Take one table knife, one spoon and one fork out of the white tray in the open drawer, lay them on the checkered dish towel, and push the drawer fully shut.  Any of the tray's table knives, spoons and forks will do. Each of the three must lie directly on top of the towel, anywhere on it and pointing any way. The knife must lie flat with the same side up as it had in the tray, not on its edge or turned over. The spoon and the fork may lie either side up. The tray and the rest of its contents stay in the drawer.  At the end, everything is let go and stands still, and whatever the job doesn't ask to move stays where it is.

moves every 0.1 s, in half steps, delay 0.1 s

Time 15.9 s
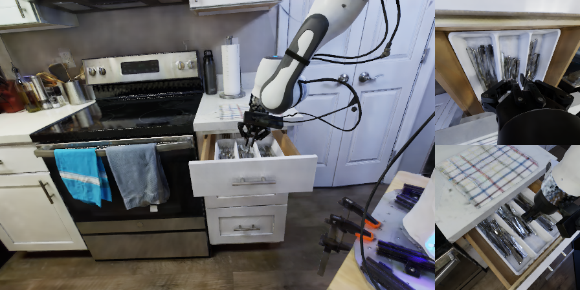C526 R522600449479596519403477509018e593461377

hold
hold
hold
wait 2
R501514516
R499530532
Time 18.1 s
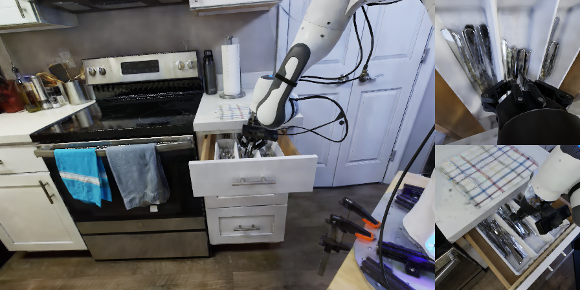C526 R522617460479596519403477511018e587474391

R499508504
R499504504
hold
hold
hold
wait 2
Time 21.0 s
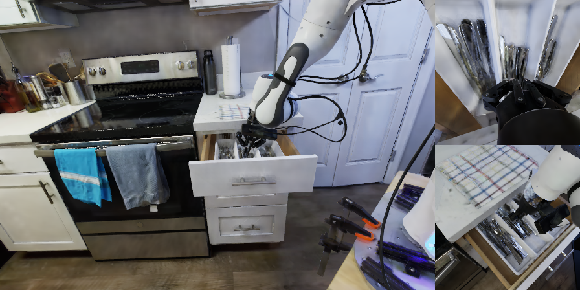C526 R521614461478595521403475509010e587473390

R515446479
R517462480
R511468488
R508472496
R503480502
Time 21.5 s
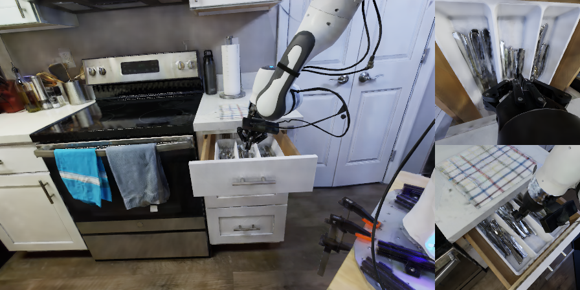C526 R522608458479596520403477509010e590468386

R499490504
R498498503
R496504502
R496506502
R495504504
R495504504
R495504504
R495504504
R495504504
R495504504
R495504504
R495490484500502497491
R494474464499502492491
R496448428498504486491
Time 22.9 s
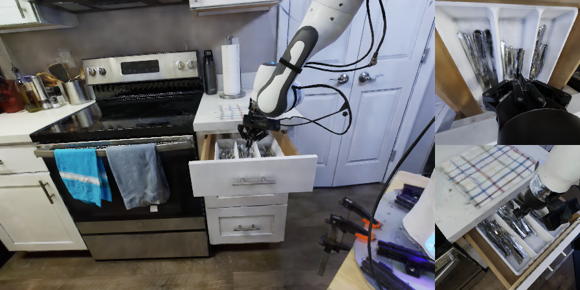C526 R522606457479596520403477508010e591466383

R502420400498506479491
R509386393499506474491
R518364397497506473491
R526344427497506473491
R532336456498504476491
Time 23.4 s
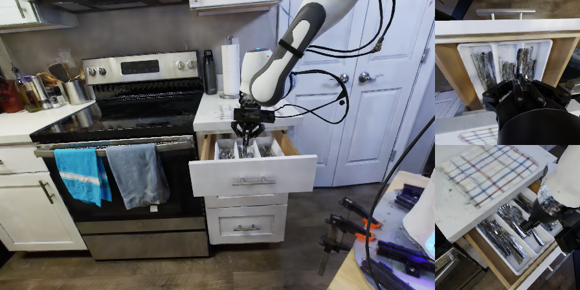C526 R518593441491598515401490509010e591459370

R531366508499504482491
R523400549499502487491
R516436569499500492491
R512470588
R508492600
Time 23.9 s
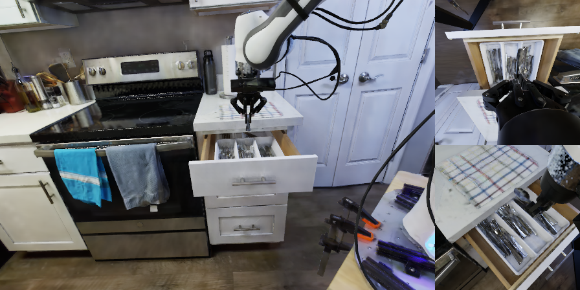C526 R521572442500599514400499509010e598453360

R504504607
R500510582
R499508583498498499491
R498504588
R498500600500498497491
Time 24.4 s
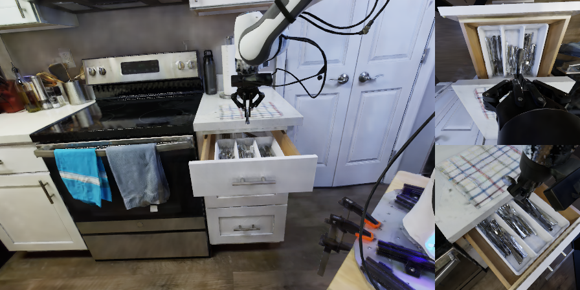C526 R522571458500599513400499508010e595457368

R500500582
R499502586
R498504590500498497491
R499502603
R501502583
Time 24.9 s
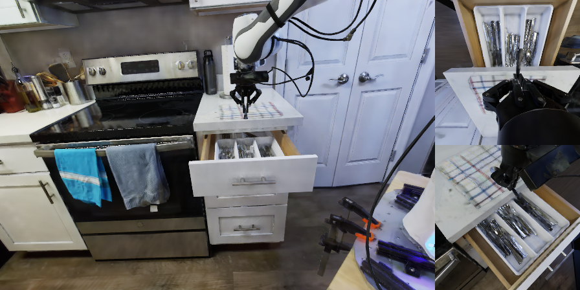C526 R522571470501599513400500507010e591461375

R501504587498498499491
R501504590
R500502594
R500502582
R498510573
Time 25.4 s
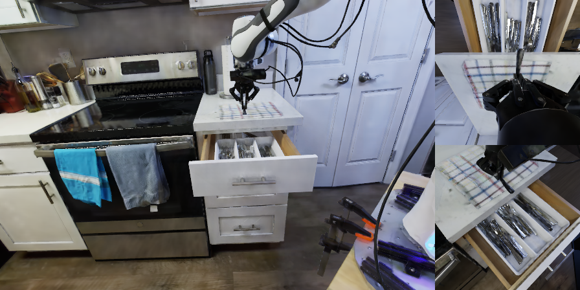C526 R522571485500599513400499506010e588468384

R498514563501498498491
R500516557
R502514548
R503516540
R505516531
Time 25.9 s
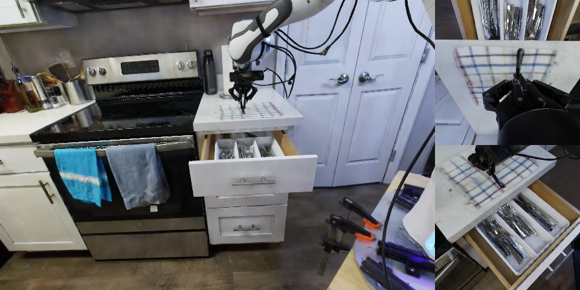C526 R522574494500599513400499504010e586474390

R504516525
R505512521
R506512519
R506512519
R507510520
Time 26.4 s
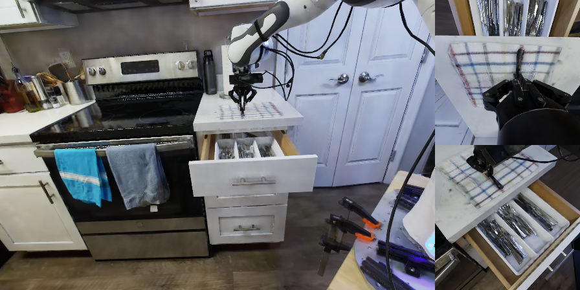C526 R521577496500599512400499504010e586476392

R507510520
R506506519
R506504519
R504502518
R505502516
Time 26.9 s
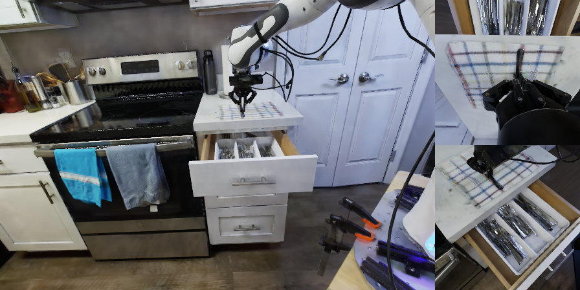C526 R521578496500599512400499504010e585477393

R505502516
R505502516
R505502514
R503502510
R501502506
hold
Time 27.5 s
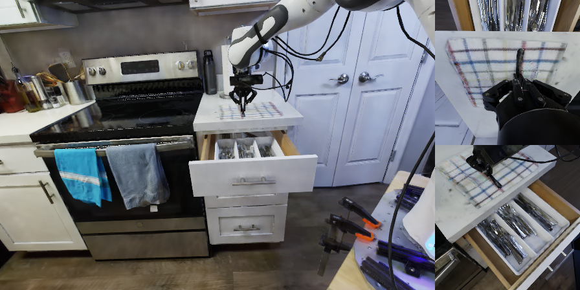C526 R522578498500599513400500505010e585478394

hold
hold
hold
R500500500501500498521
R500500500501500498521
R500500500501500498520
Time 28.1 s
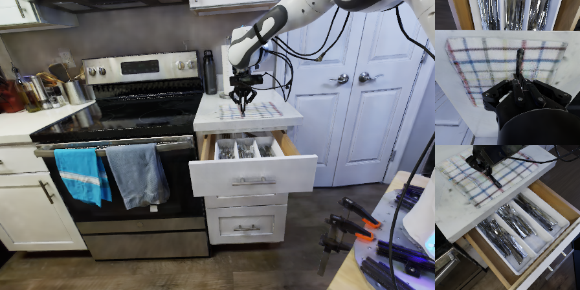C526 R522578498501599513400500505015e585478394

R500500500500500500510
hold
R500496500
R500496500
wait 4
R502476494
R503454490
R513448462496502499500
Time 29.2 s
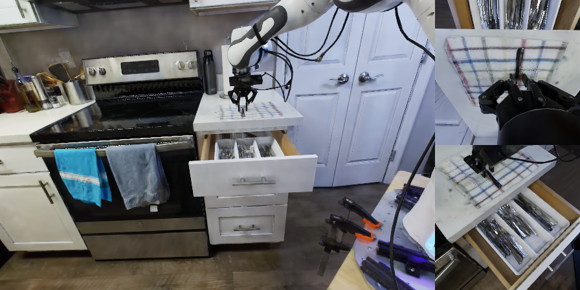C526 R522578499500599514400500505031e585478393

R528450431494502498500
R534458413491502499500
R541476394490504500493
R546488380488504499493
R548496377489506502495
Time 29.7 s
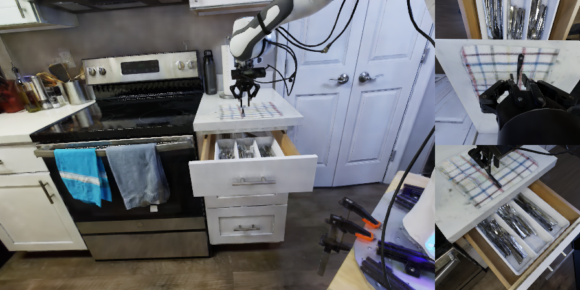C526 R525571492501599512400501504026e588472388

R548498374489506502500
R547498375492506504500
R544498379492508504500
R544504379494508505500
R544510379494508505500
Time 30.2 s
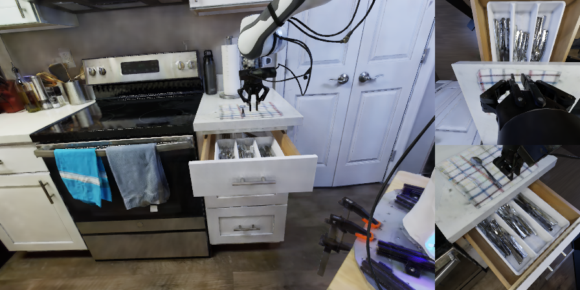C526 R532572475503600505400503505023e593463379

R543514383494508505500
R541532394495508506500
R539546402496506505500
R537556413496506505500
R529570427499506504500
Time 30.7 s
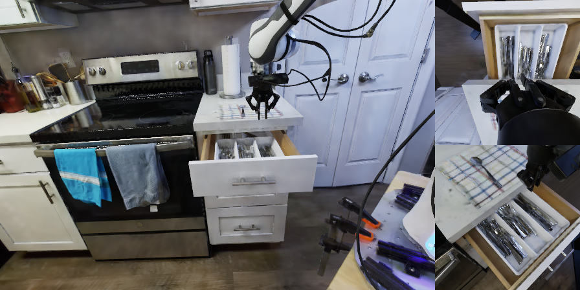C526 R539578459502600500400502506023e597457372

R524578441499506504500
R518580451501506506500
R514582461501506506500
R509578467500506503500
R507572473500506503500
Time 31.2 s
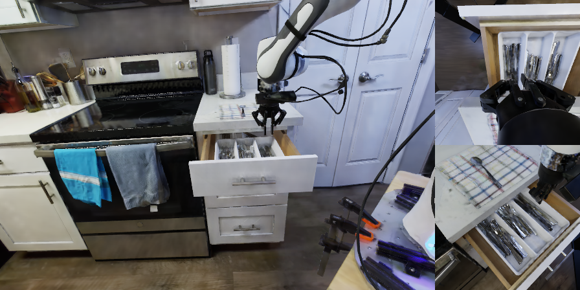C526 R543592452502600500400502507023e597457372

R504560478500506503500
R503548482500506503500
R502538484500506503500
R501530486502506504500
R501526486502506504500
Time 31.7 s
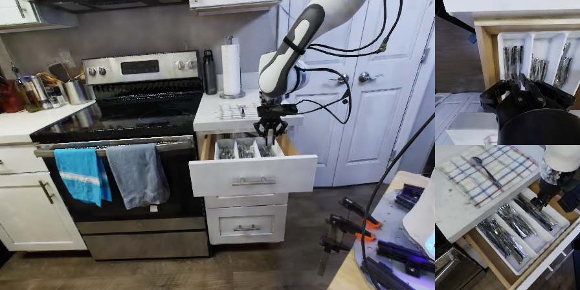C526 R544602449502600499400502507023e594460376

R502524484
R502522484
R502522484
R503520485
R502516487
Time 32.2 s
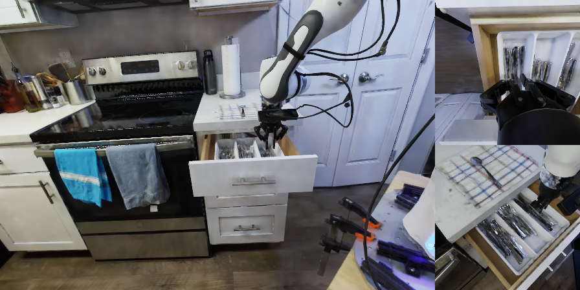C526 R545605449501600500400501507023e593461378

R501510488
R501506488
R501504488
R501502488
R501502488
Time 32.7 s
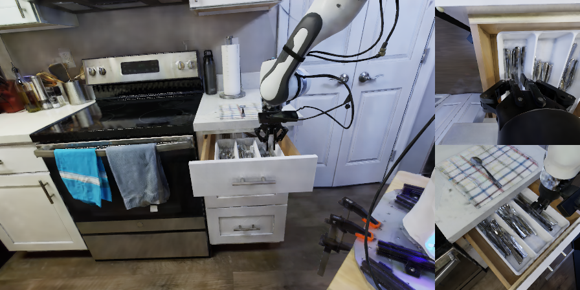C526 R545607449501600500400501507023e593462378

R501502488
R500500490
R499496494
R500494497
R501494498
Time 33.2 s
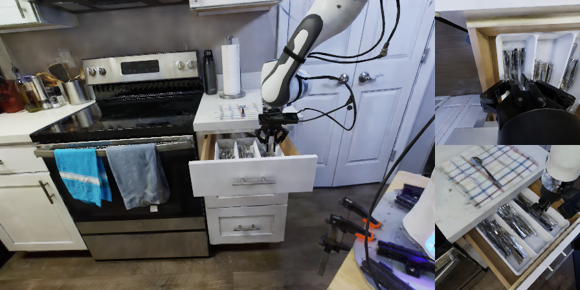C526 R545608447500600500400500510023e593462378

R501494498
R501494498
R501494498
R501496498
hold
hold
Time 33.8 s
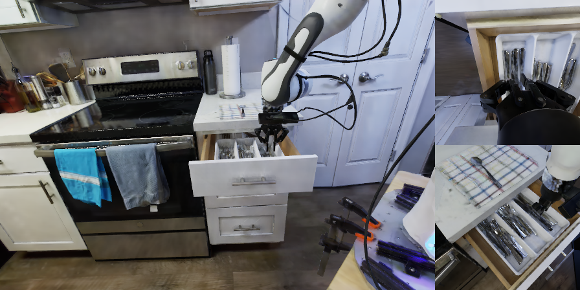C526 R545607447500600500400500510023e593461378

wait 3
R499518514
R498534526
R497536528
R498548530
R495554531
R495556531
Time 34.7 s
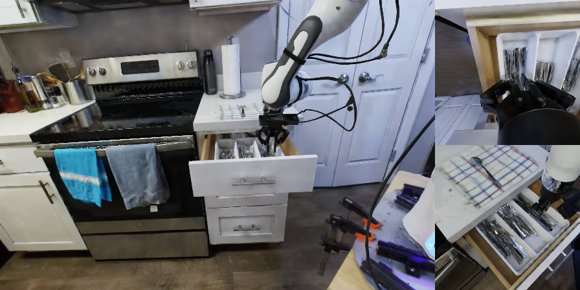C526 R546610448500600500401500510023e592463379

R493550530
R494544528
R494538525
R495536524
R495534524
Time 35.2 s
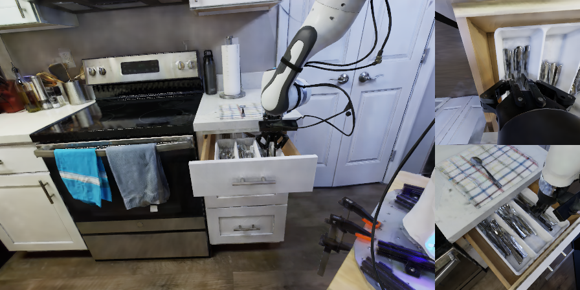C526 R546615449500600500401500511023e590466383

R496532522
R496532522
R496530522
R495526521
R493522522
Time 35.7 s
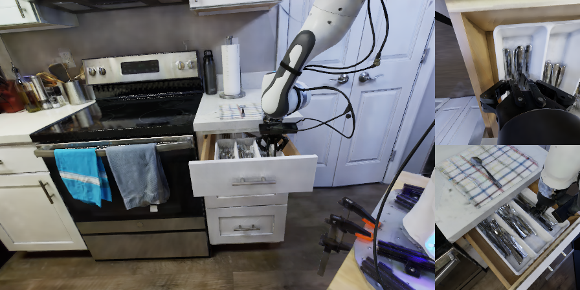C526 R546618449500600500401500511023e589467384

R493520522
R493518522
R495518521
R497516518
R498514513
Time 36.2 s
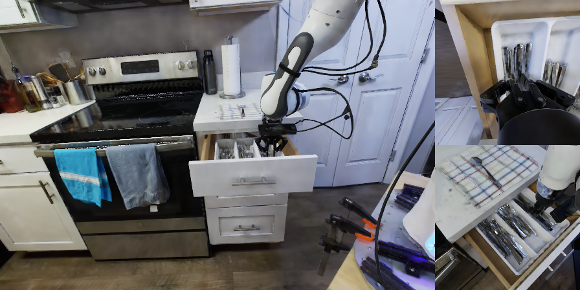C526 R546619450500600500401500511023e589468385

R500508507
hold
hold
R502498497
R502498497
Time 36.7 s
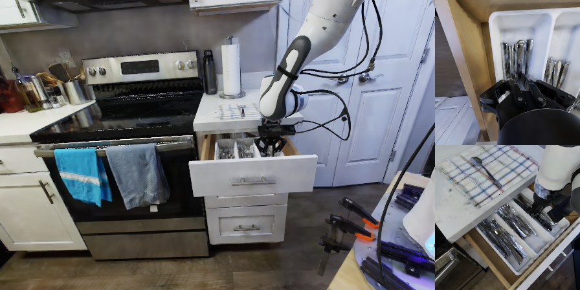C526 R545621452500600500400500510023e588470387

R502498497
R502498497
R502498497
R502498497
R501498496
R501498496
R501500496498500499477
R501500496498500499477
R502500494498500499480
R504500495500500497486
R504500495500500497486
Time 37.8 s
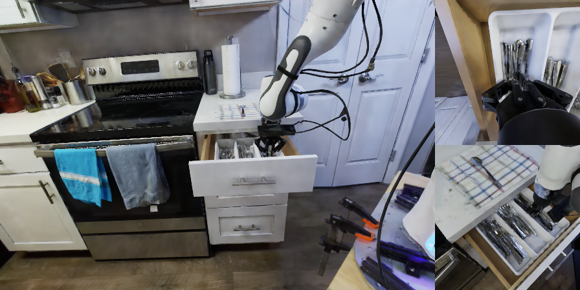C526 R545621452500600500400500510014e588470387

R504500495500500497486
R504500495
R504500495
R504500495
R504500495
R504486495
R502472497
R501446498
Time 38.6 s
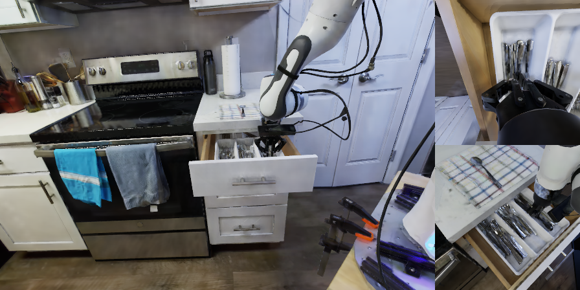C526 R545621452500600500400500509014e588470387

R499418502
R496408505
R496406505
R498428503
R496452502
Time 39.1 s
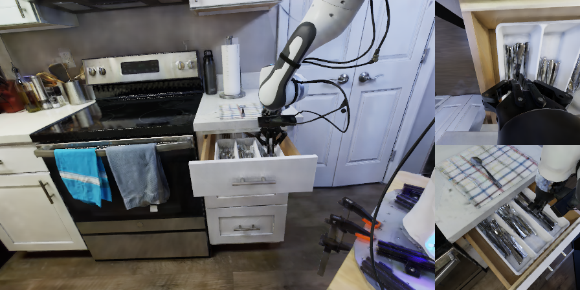C526 R546611451502600498400502509014e591465382

R496472502
R495484504
R494486505
R491484509
R491484509
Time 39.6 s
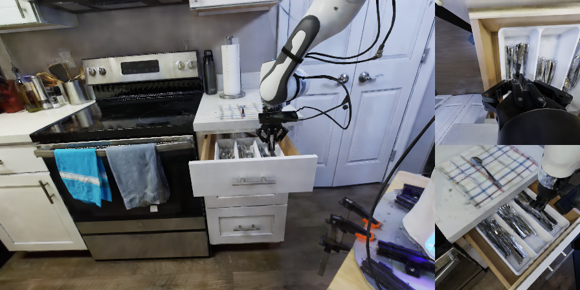C526 R546608450502600498400502509014e592463380

R492486507
R494492505
R496498502
hold
R500504500
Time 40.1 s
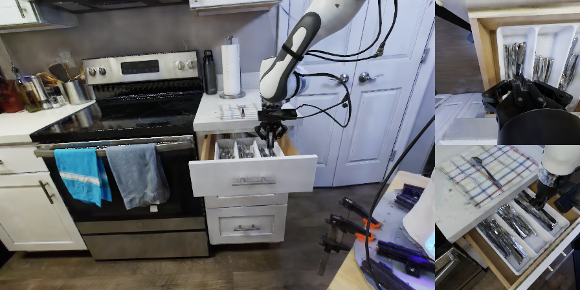C526 R545606451501600500400501509014e593462379

hold
hold
hold
hold
hold
hold
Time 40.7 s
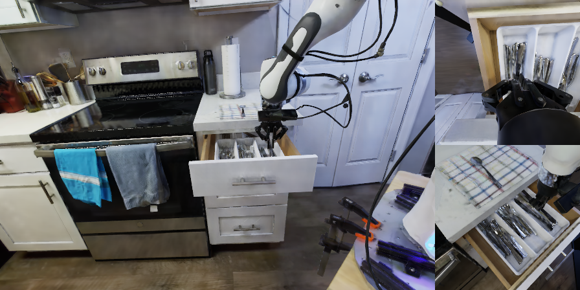C526 R546606451501600500400501510014e593462379

R497484478492498501490
R496466458483498503490
R495434422472498504490
R495406395463496503490
R495374395478494503490
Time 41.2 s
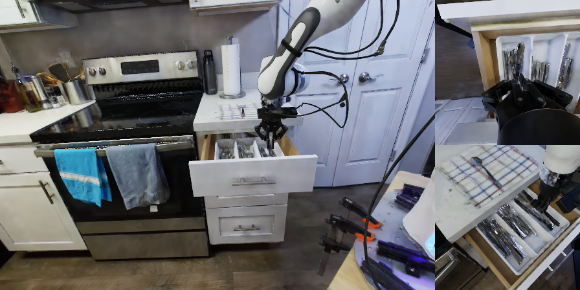C526 R544604447500600495401500511014e593461377

R498356402494494501490
R500346428516494499490
R502342447531494495490
R506382495528496493490
R512424534519498491490
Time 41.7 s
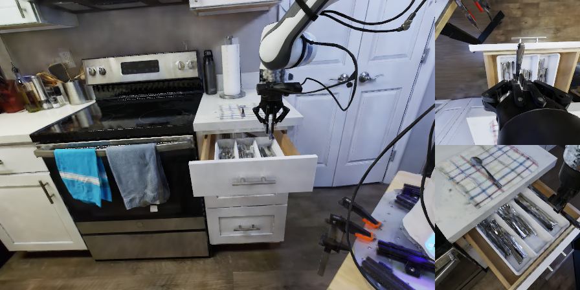C526 R539578434497600495400497508014e603451359

R514462569510498493490
R515490568504500491490
R509502583501498491490
R502506596499498492490
R499508610498496493490
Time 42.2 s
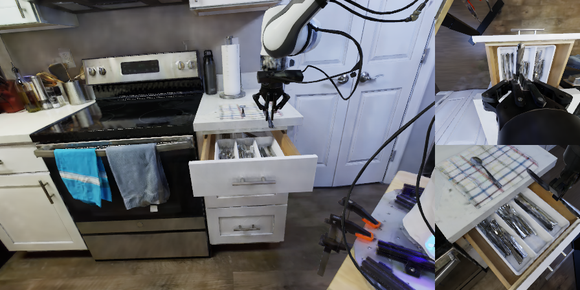C526 R540570441497600503400497509014e606450355

R499508596496494492490
R498510600496494492490
R497508602497494490490
R496506611497494490490
R499506593496494492490
